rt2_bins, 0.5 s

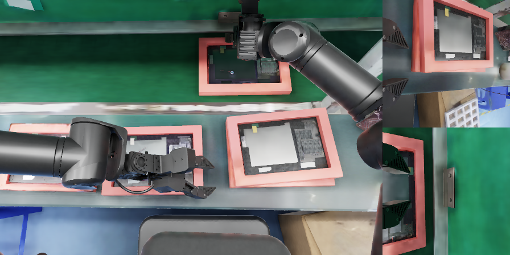R 670 -113 133, 58 0 -82, 0 -100 0, 45. L 245 -13 108, 4 -66 -75, -100 -7 0, 49. Camera 149 1 852, 30 5 -95, 2 -100 -4

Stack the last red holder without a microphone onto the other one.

0 128 128 128 128 128 128 149 130 85 128 124 128 129 138
